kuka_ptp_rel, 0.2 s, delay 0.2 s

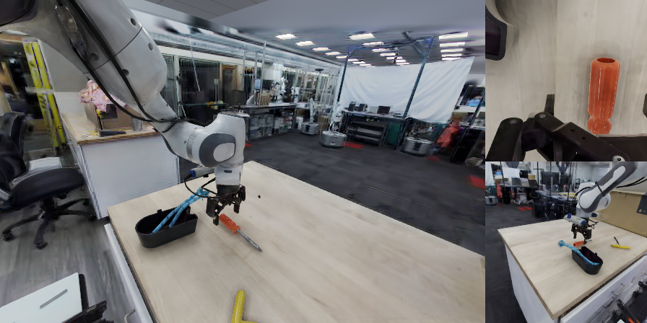R joints -2 22 9 -117 -4 136 94, 589 61 41, -2 0 -100, 100 7 -2, 88. Camera 266 -346 463, 63 68 -38, 74 -67 5

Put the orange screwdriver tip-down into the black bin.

PTP_REL {A1 0.13, A2 0.42, A3 -0.13, A4 0.04, A5 -0.05, A6 0.39, A7 0.04}
